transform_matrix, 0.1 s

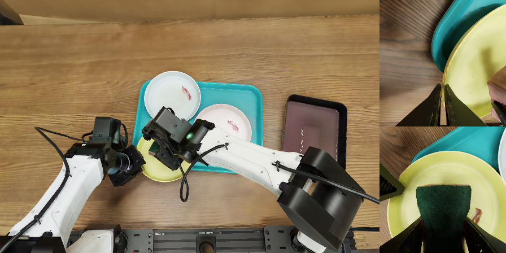R 240 111 66, 8 39 -92, 83 -53 -15, 46. L 198 192 45, 6 -29 -96, 57 -78 27, 2. Camera 67 37 788, 33 1 -95, -2 -100 -2
right matrix: 0.549 0.832 0.081 0.240 0.752 -0.534 0.385 0.111 0.363 -0.151 -0.919 0.066; gripper: 0.046
left matrix: 0.822 0.567 0.057 0.198 0.557 -0.779 -0.289 0.192 -0.119 0.269 -0.956 0.045; gripper: 0.002

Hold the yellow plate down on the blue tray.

right matrix: 0.574 0.815 0.079 0.232 0.752 -0.563 0.343 0.098 0.324 -0.137 -0.936 0.029; gripper: 0.040
left matrix: 0.822 0.567 0.058 0.198 0.557 -0.779 -0.289 0.192 -0.118 0.270 -0.956 0.045; gripper: 0.000
